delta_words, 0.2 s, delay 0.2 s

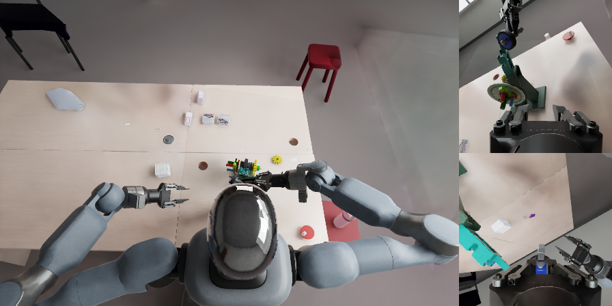R 57 940 438, -92 37 12, -29 -45 -84, 15. L -157 982 405, 76 58 29, -7 52 -85, 40. Camera 1247, 1 85 52, 100 -1 0

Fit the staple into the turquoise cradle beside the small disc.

R tipaway 0 close 15 L left 45 down 27 near 10 tipnear 3 ccw 6 tipright 5 close 1
